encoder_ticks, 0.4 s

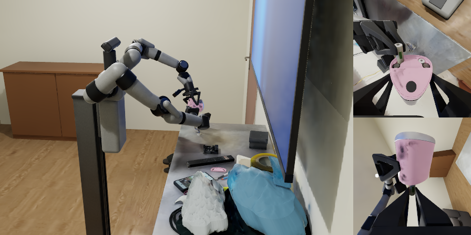R joints -37 -22 -49 -33 85 67 -51, 340 298 141, -34 91 22, -22 15 -96, 13. L joints -46 92 -54 -98 -43 -52 -9, 376 353 142, 31 -44 -84, -42 73 -53, 76. Camera 467 -1758 836, -9 94 -34, 100 9 0
1626,1800,1495,1678,3015,2809,1471,13,1525,3097,1437,928,1561,1457,1949,76

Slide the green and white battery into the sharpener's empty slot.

1643,1742,1647,1726,2831,2863,1450,0,1526,3099,1436,928,1556,1460,1956,36
